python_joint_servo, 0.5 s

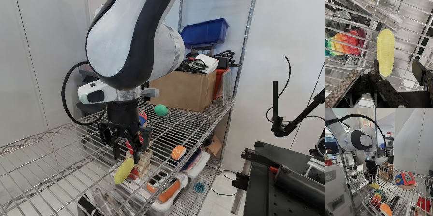R joints 10 43 -2 -105 2 147 -102, 623 92 63, -2 -1 -100, -95 -33 2, 54. Camera 354 333 345, 52 -77 -37, -82 -57 4
arm.servo_j([0.181, 0.743, -0.030, -1.841, 0.035, 2.566, -1.785])
arm.gripper.move(0.054)

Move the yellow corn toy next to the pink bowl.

arm.servo_j([0.173, 0.867, -0.022, -1.764, 0.036, 2.636, -1.786])
